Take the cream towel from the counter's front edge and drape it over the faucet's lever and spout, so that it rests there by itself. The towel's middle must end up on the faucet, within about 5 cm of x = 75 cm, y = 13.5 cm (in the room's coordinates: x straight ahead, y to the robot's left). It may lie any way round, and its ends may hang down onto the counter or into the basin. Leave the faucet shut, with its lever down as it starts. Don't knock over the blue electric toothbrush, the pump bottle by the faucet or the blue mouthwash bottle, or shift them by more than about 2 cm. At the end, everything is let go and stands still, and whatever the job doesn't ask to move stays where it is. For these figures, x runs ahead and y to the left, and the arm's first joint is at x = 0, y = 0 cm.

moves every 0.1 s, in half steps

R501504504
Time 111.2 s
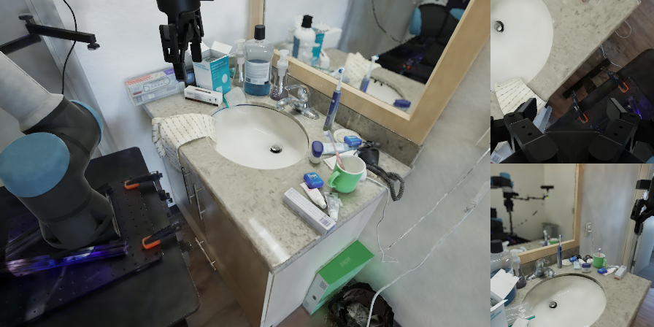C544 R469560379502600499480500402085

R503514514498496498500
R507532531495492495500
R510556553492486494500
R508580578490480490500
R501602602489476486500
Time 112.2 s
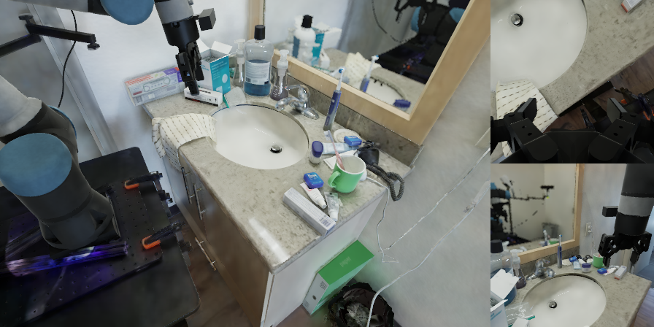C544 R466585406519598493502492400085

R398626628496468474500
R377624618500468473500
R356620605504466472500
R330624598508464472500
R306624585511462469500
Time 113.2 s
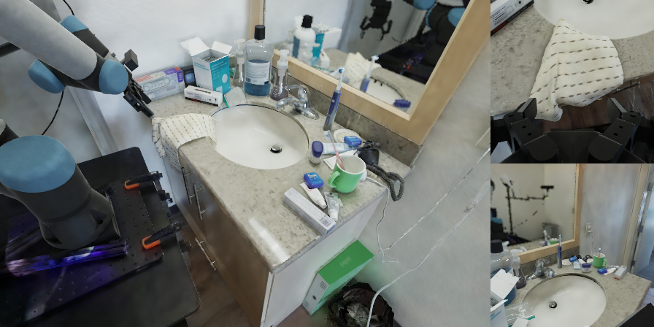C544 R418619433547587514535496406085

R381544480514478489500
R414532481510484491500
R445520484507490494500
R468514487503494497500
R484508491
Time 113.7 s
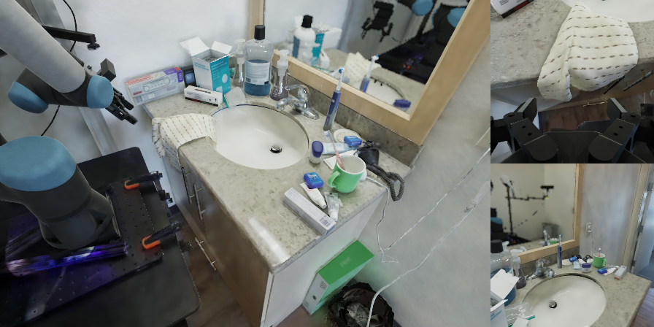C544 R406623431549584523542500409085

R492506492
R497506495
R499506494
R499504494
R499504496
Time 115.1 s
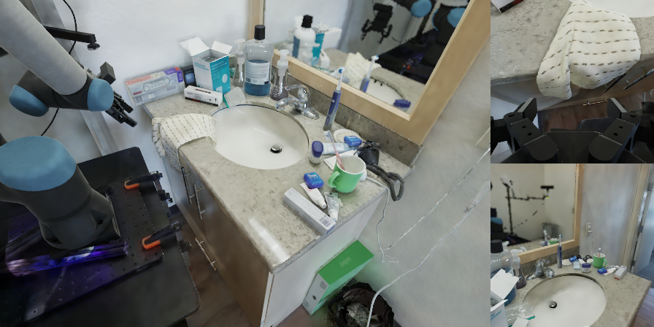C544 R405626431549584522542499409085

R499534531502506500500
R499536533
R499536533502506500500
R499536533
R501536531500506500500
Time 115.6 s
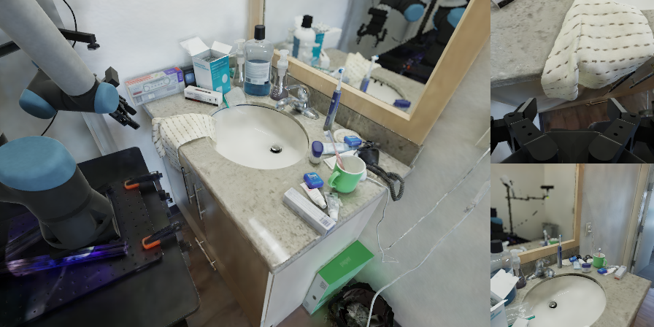C544 R405631436550584521540499408085

R503538530
R506538527
R508540527500504500500
R510540526
R510542526500504500500
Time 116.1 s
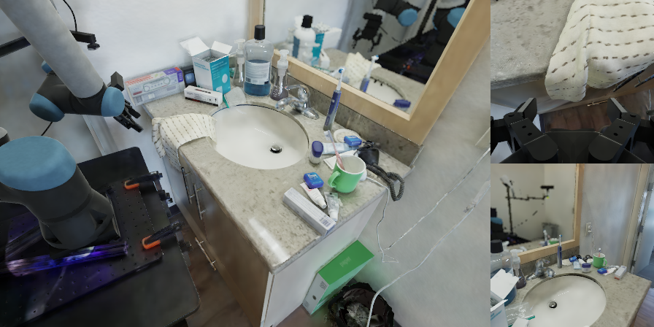C544 R405637439550584520538499407085

R512542526502506500500
R512540524
R515538521
R517536519
R520532514
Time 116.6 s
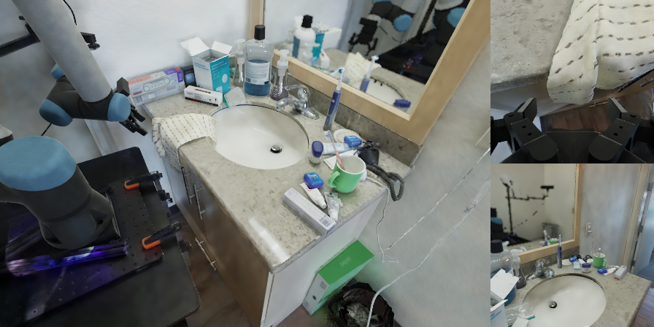C544 R407643442551584519536500407085

R519530512
R519528510
R517526511
R516524509
R514522509
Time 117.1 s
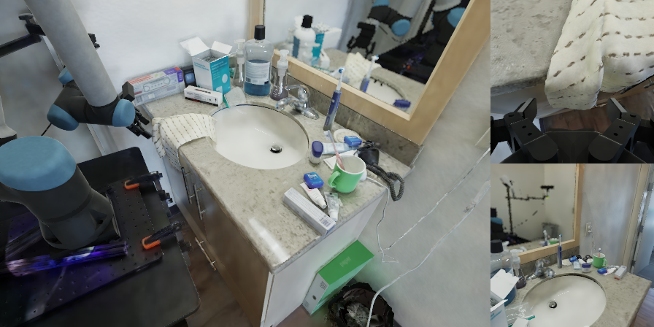C544 R410647444551584519536500407085

R514518507
R512516508
R512514508
R510514508
R510512506
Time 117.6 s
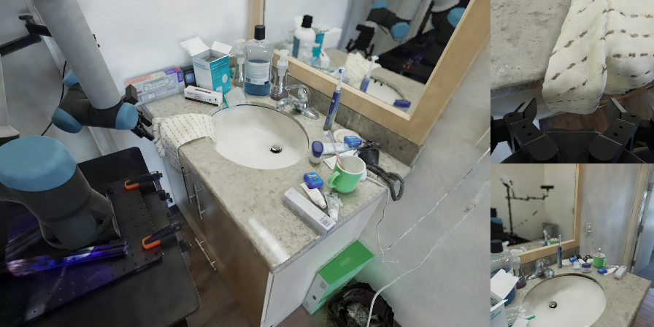C544 R411650444551584519536500407085

R508512506
R508510506
R507510505
R507508505
R507508505
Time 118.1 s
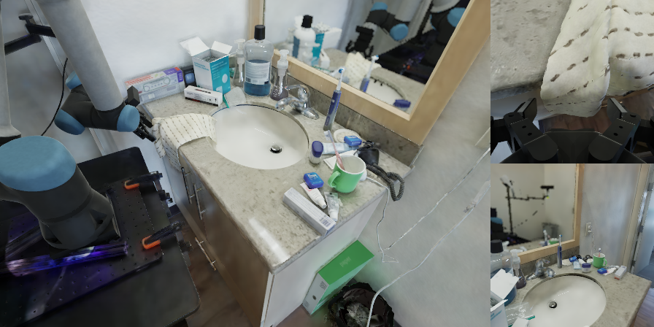C544 R412652445551584519536500407085

R507508505
R505506505
R505506505
R505506505
R505506505
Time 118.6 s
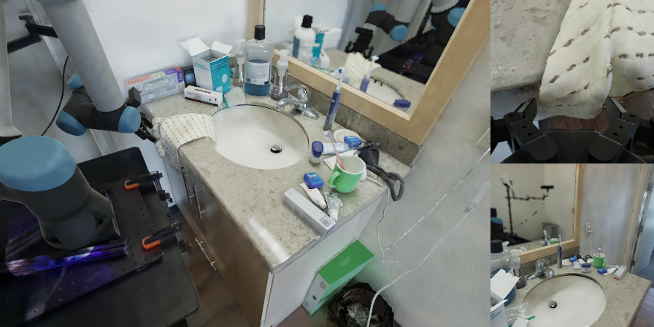C544 R413653445551584519536500407085

R505506505
R507506505
R507506505
R505506505
R505504503
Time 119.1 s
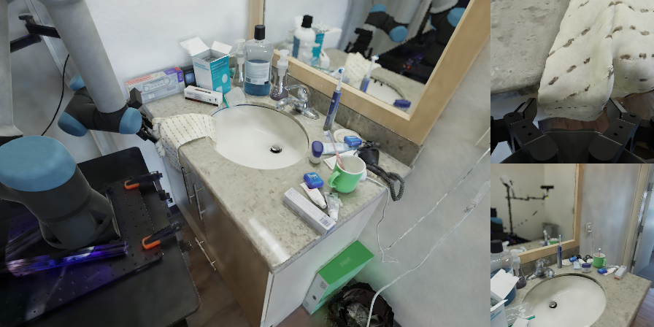C544 R413654445551584519536500407085

R503502503
R503502503500500500460
R503500503500500500460
R500500502500500500460
hold
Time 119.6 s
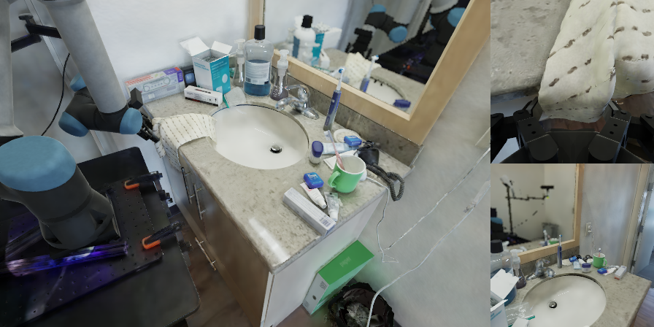C544 R414654445551584519536500407069

R500500500500500500460
R500500500500500500460
R500500500500500500460
R500500500500500500460
hold
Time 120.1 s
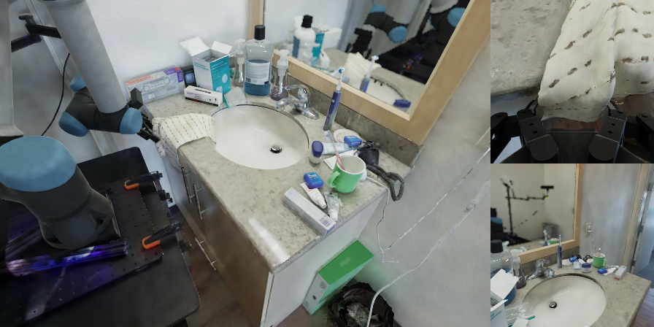C544 R414654446551584519536500407066

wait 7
R498490492499500506490
R497480486498500511490
R494460475496500519490
R492444465494500528490
R498436457488498538490
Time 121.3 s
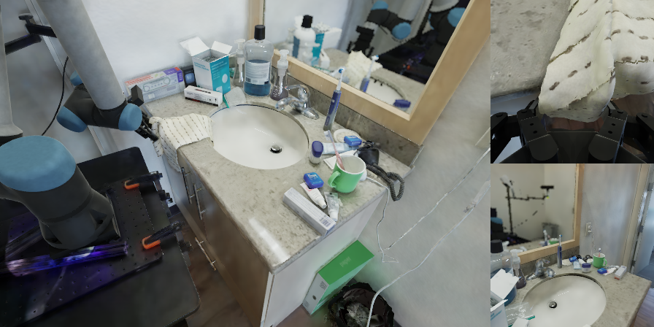C544 R413650443545587518536501407066

R507432451484498547490
R516434451477496552490
R522434454473496553490
R528436461467496553490
R532438468462496552490
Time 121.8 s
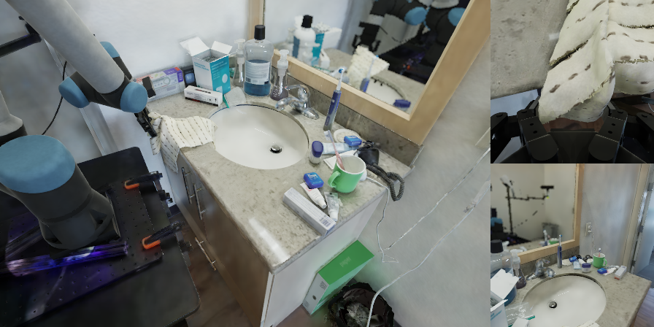C544 R416641437521598506537498407066

R538438477460494548490
R544438484455492547490
R558424495456484541490
R568408503457476534490
R580386510463464527490
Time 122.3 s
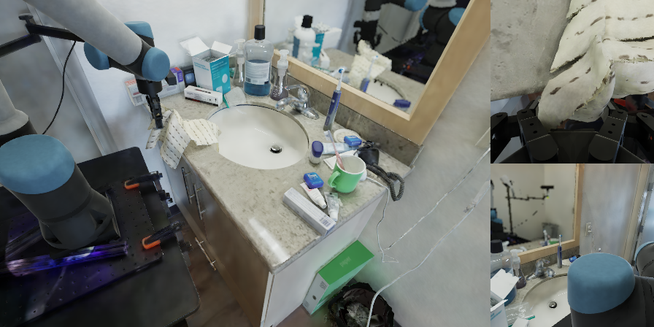C544 R423631435499599484545486412066

R585368513470452519490
R583362512480444511490
R576360509486440503490
R572366510493438495490
R568374511494436491490
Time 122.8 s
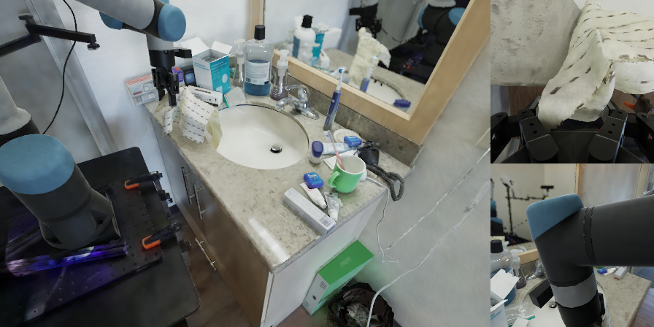C544 R435612437500596473568480429066

R577382513496436493490
R586388517495434495490
R601394520495436503490
R614400521492436510490
R624402523491436514490
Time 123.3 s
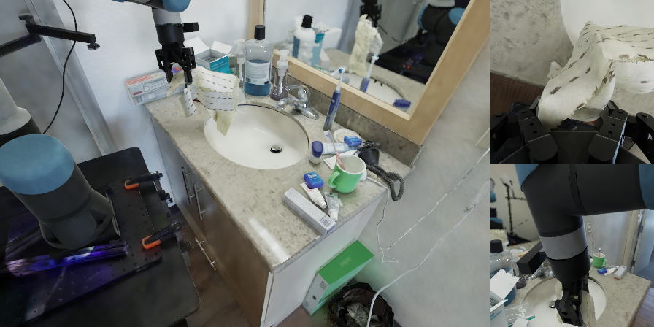C544 R448596440509596472588479457066

R628406522489438517490
R630406524490438519490
R630408524490438519490
R632408523490438519490
R632408521490436519490
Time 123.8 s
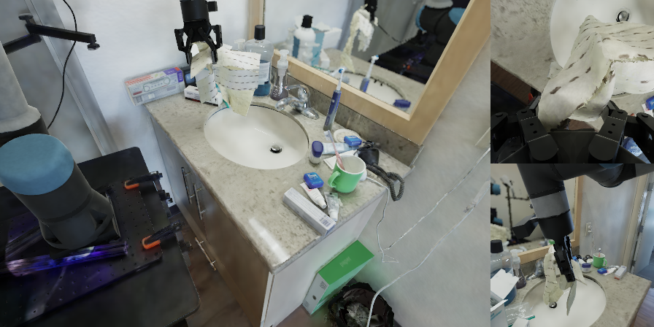C544 R468582443510595470598486488066

R632408521490436519490
R632408521490436519490
R621416520489442517490
R611422520491448514490
R590436516492458512490
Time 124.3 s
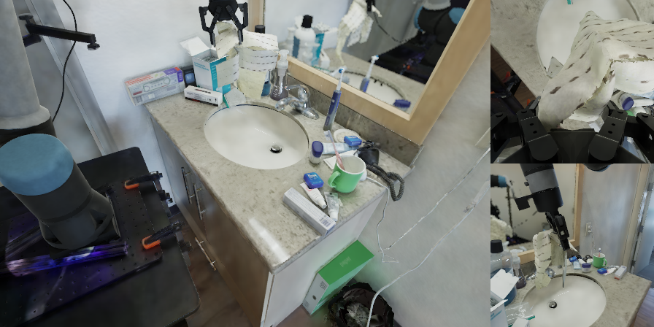C544 R486569447511594468598496520066

R573448512494466510490
R549466507495476507490
R531478503497486505490
R517488502498492502490
R508494500
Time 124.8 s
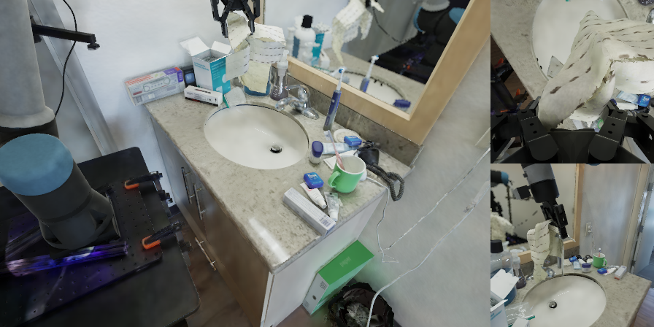C544 R494564448511594468595500531066

R504496501
R502498500
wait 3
R511508502
R521514503499498496490
R530520505
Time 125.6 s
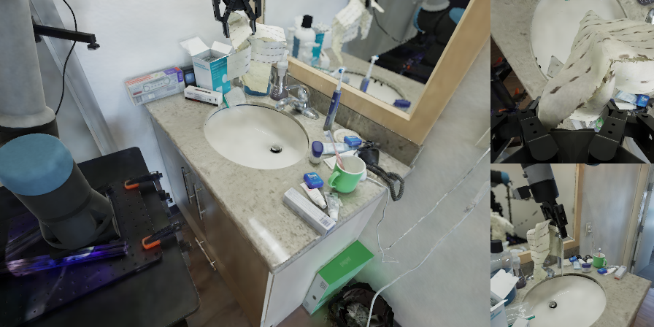C544 R495565448511594468595500532066

R536524506501496494490
R538528506501496494490
R540530505501496494490
R540532505501496494490
R538530506501496494490
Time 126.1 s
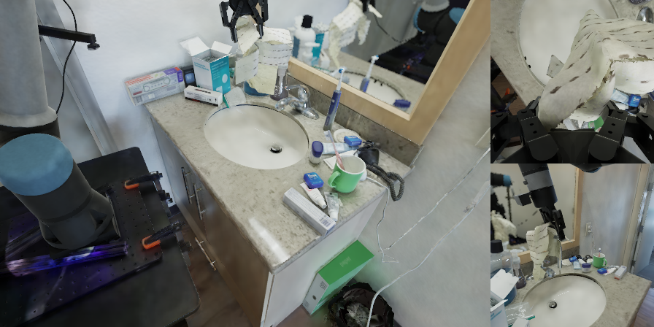C544 R501568449515594468594496534066

R540530503501496494490
R541528499499494494490
R542528497498494492490
R542528495498494492490
R543528492500494492490
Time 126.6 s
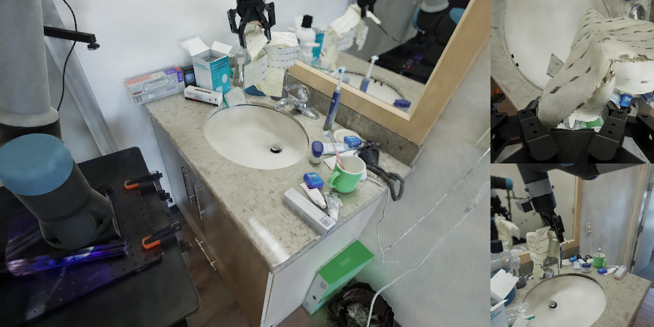C544 R507572449520593468593493537066

R543528492500492492490
R543528490500492490490
R541526491500492492490
R541526489498494490490
R540524487498494492490
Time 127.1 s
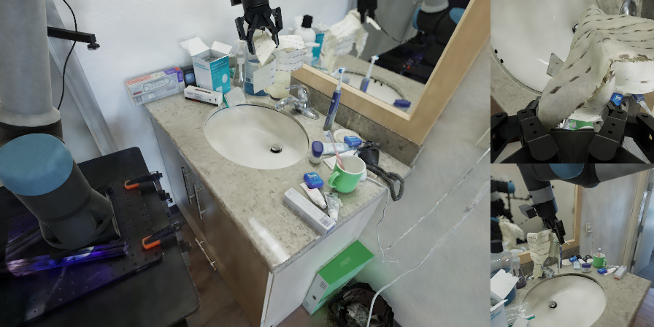C544 R514575448525592469591488540066

R542524484498496490490
R541524482500496490490
R541524482500496490490
R541524482500496490490
R541524482500496490490
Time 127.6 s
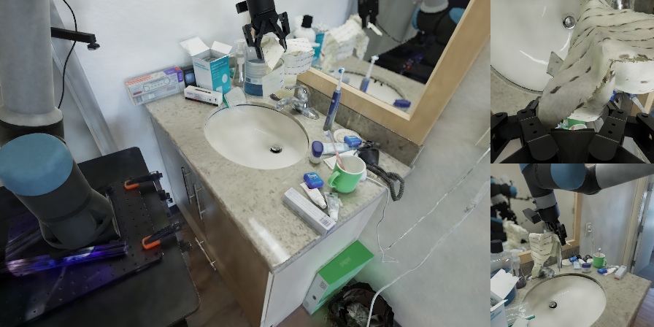C544 R520578446531590470589484542066

R539522483498496492490
R537528481498496492490
R533532482499496494490
R529538481497496495490
R527540482497498495490
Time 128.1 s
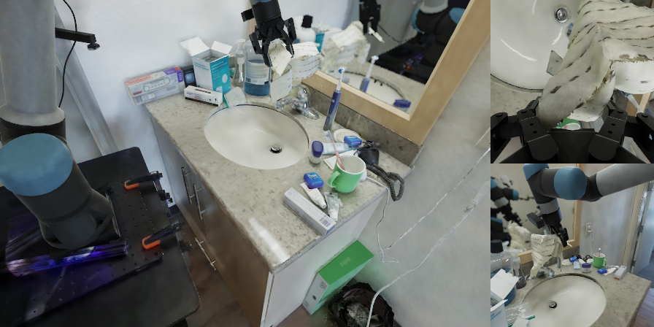C544 R526581443535589470588481544066

R525542482497498495490
R525544482497498495490
R525544482497498495490
R523540483
R517544486
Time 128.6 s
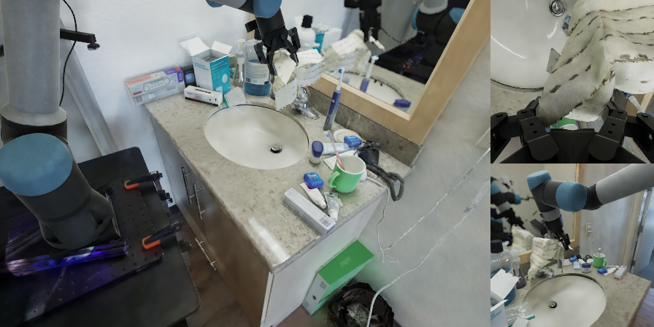C544 R530587441538587468587479545066

R512546489
R506550492498500498490
R505552493
R503552493
R503554493498500498490
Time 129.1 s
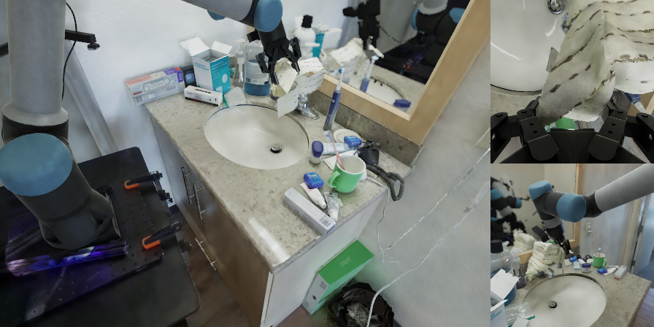C544 R531594439539586468586478546066

R501554494
R501552494
R501552494
R502552491502500502490
R502552491505500503490
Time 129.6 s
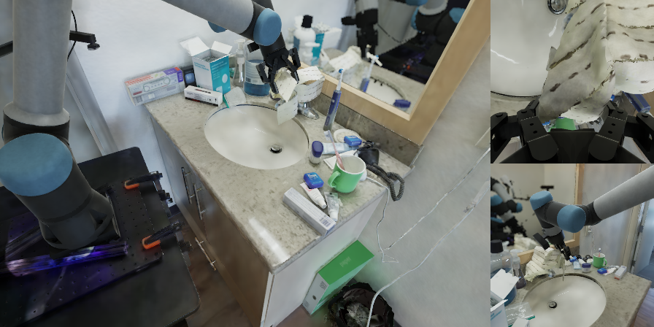C544 R532601438539586467586478546066

R502550491507500503490
R502548491509500502490
R501544494509500502490
R501540494507500503490
R501536494507500503490
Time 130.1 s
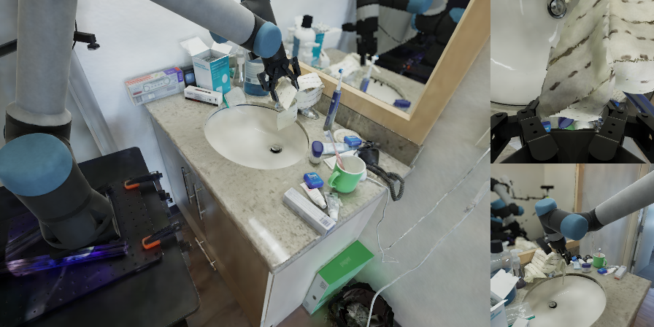C544 R532607437538588471586477545066

R499534494507500503490
R499532496505500503490
R499528496505500503490
R499526496507500505490
R499524496509500504490
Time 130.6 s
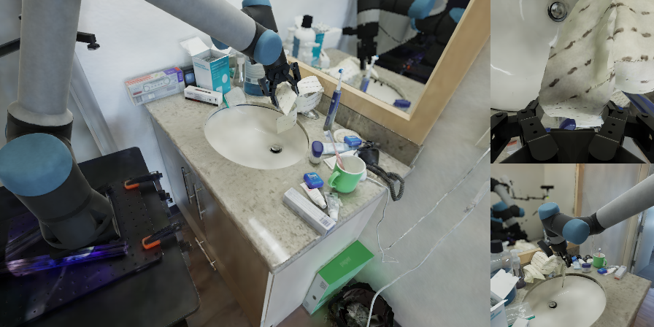C544 R533611437537589473587477544066

R499522496509500504490
R497520497511500504490
R497518497511500504490
R497516497509500502490
R498514498509500502490
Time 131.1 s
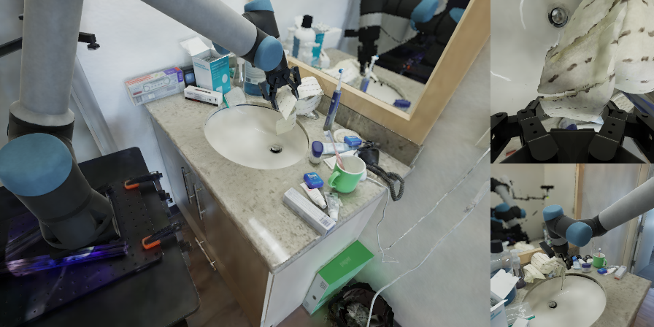C544 R533614436535591478587477543066

R498510498509500502490
R498508498509502502490
R498508498507502503490
R498506498506502501490
R498506498506500501490
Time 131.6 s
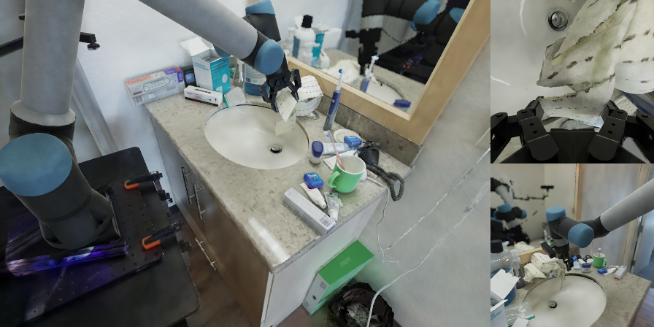C544 R533616436534592481588476542066

R500506498506500501490
R500506498506500501490
R498506498509500502490
R498506498509500502490
R498506498509500502490
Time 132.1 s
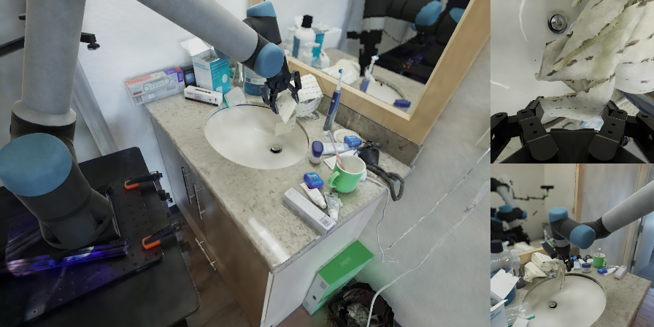C544 R533617436533593484588475541066

R498504498
hold
hold
hold
R498496498
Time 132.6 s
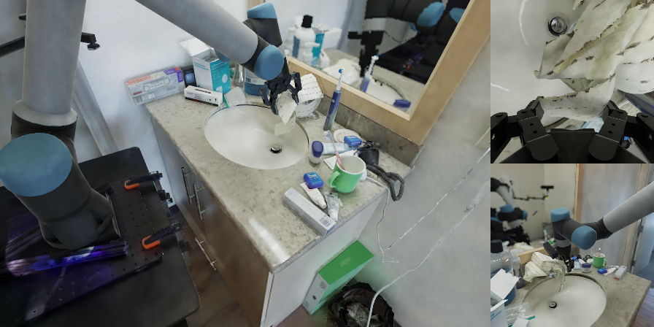C544 R533618436533593486588475540066

hold
hold
hold
hold
hold
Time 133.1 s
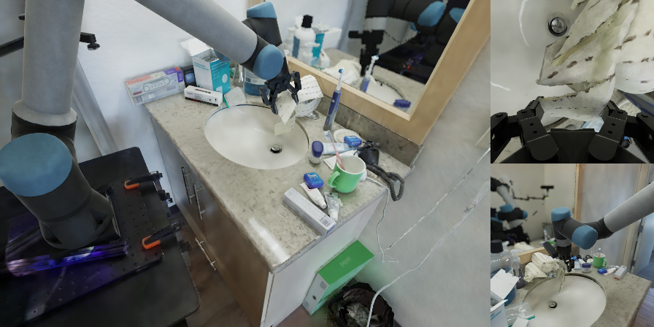C544 R533617435533593486588475540066

hold
hold
R500502500498500500519
R500502502498500500519
R500502502500500500519
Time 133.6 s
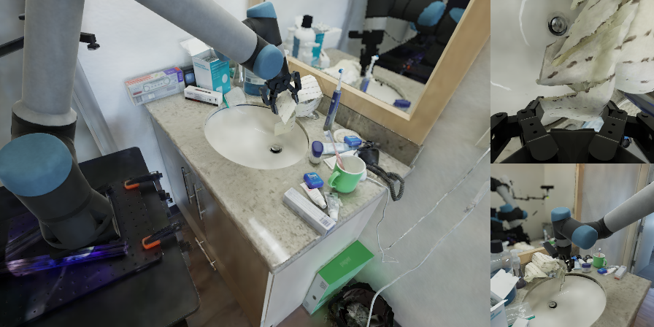C544 R533617435533593486588475540068

R500502502500500500519
R500502502500500500515
hold
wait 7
R492470500
R482442502
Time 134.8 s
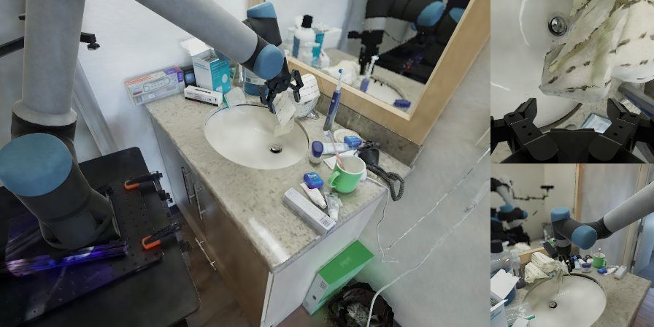C544 R533617436533593486588475540085

R470398503
R460364503
R446340496
R434328488
R446364488
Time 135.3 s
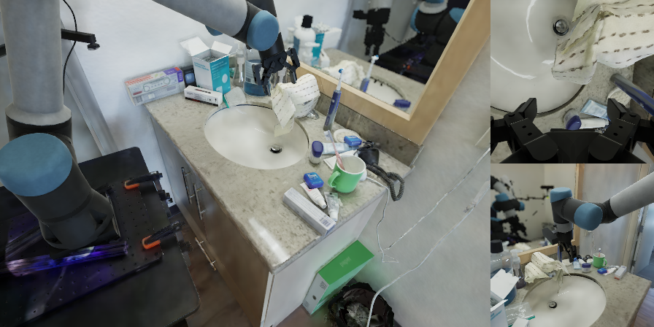C544 R526598436533593486588475540085

R434372478
R424380470
R437408473
R452434480
R470462486
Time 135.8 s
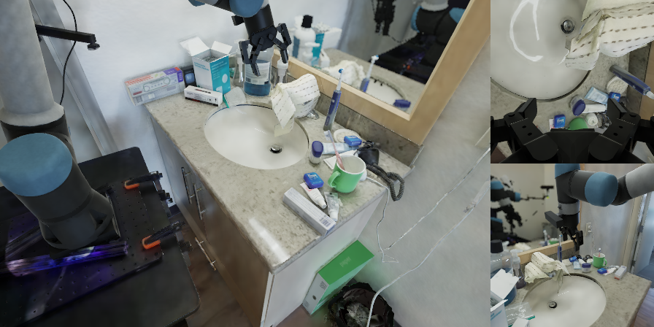C544 R518583433533593486588475540085

R484480491
R490490494
R493496495
R495498497
hold
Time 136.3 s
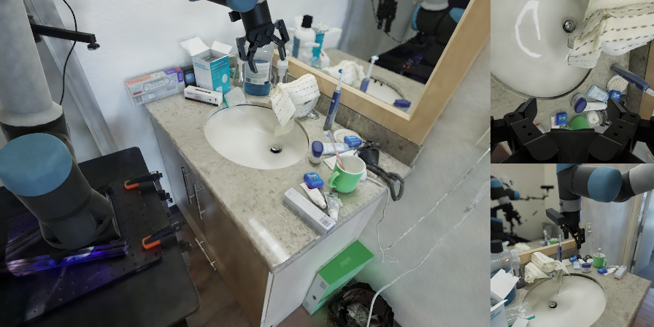C544 R516581432533593486588475540085

hold
hold
hold
hold
hold
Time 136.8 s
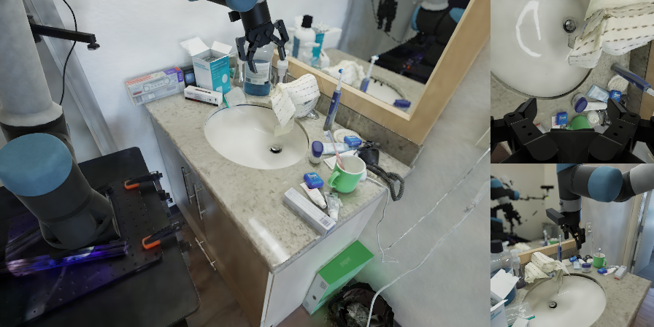C544 R516581432533593486588475540085

hold
hold
hold
hold
hold
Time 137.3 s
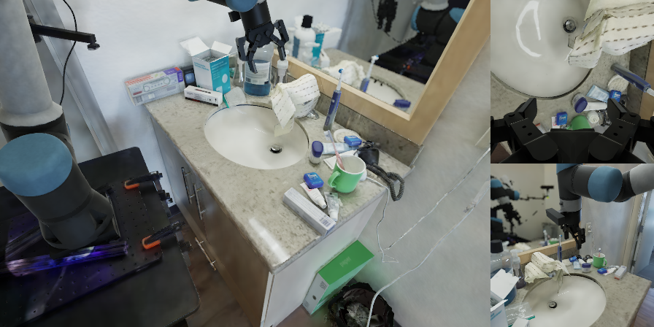C544 R516581432533593486588475540085

hold
hold
hold
hold
hold
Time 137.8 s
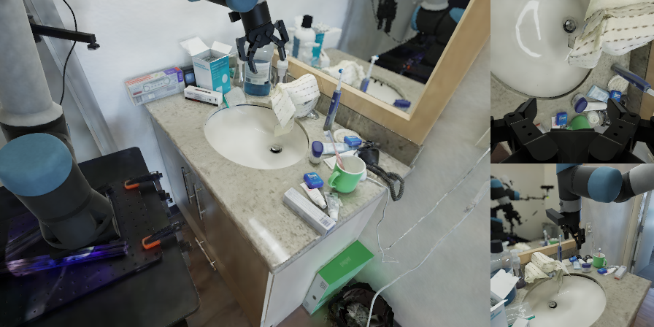C544 R516581432533593486588475540085

done
